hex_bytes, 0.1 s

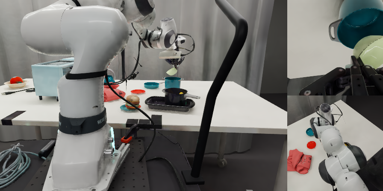R 220 177 1292, 27 84 47, -90 5 44, 3. Camera 338, 0 28 96, 100 0 0

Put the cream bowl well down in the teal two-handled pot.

85C7FF87780683A80CFEA
